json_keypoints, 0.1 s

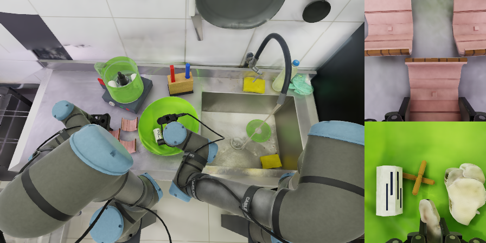R 361 121 296, 25 9 -96, 34 -94 1, 17. L 374 432 262, 2 -25 -97, -100 -7 0, 60. Camera 62 56 1223, 39 2 -92, 6 -100 0
{"right": {"points": [330.2, 110.9, 411.8, 354.5, 138.6, 296.1, 367.0, 103.9, 296.3]}, "left": {"points": [371.7, 462.3, 378.3, 333.7, 429.0, 262.2, 413.7, 434.6, 262.2]}}

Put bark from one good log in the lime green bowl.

{"right": {"points": [329.7, 109.8, 411.2, 356.0, 131.5, 295.5, 364.2, 108.9, 295.6]}, "left": {"points": [371.6, 462.7, 380.4, 353.6, 430.7, 264.4, 393.7, 433.4, 264.4]}}
